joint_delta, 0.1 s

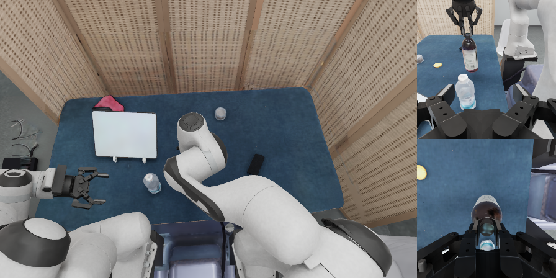R joints 19 -31 24 -156 15 126 73, 268 -2 246, -1 0 -100, -100 -5 1, 21. L joints 17 -26 47 -158 -19 86 101, 179 318 260, 4 -91 -42, -100 -5 0, 85. Camera -82 -31 1149, 46 -3 -89, -2 -100 2

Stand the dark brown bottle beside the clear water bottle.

R504527523506505523525479
